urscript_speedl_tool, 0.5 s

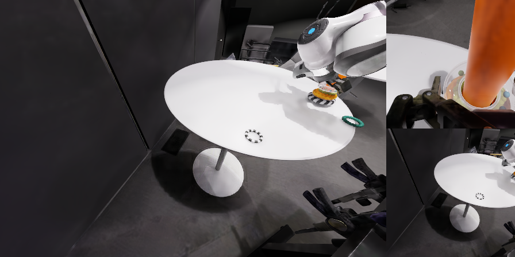R 632 261 514, 80 58 16, 20 0 -98, 88. Camera 329, 1 73 69, 100 -1 0

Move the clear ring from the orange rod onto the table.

speedl(in_tool([0.002, -0.001, -0.001, 0.00, 0.00, 0.00]), a=5)
rq_move(0)
